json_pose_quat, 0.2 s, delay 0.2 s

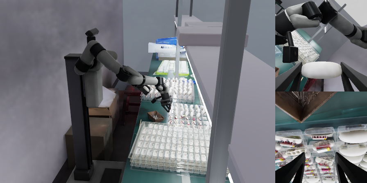R 539 -10 87, 28 -4 -96, 17 99 1, 45. L 364 101 205, 33 -91 25, -70 -6 71, 58. Camera 496 -1753 859, -10 93 -34, 99 11 0
{"right": {"position": [0.539, -0.010, 0.087], "rotation": [0.143, 0.086, 0.986, -0.010], "gripper": 0.045}, "left": {"position": [0.364, 0.101, 0.205], "rotation": [0.674, 0.599, -0.122, 0.415], "gripper": 0.058}}

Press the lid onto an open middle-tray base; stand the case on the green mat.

{"right": {"position": [0.542, -0.010, 0.073], "rotation": [0.141, 0.077, 0.987, -0.011], "gripper": 0.046}, "left": {"position": [0.363, 0.103, 0.205], "rotation": [0.667, 0.597, -0.144, 0.421], "gripper": 0.053}}
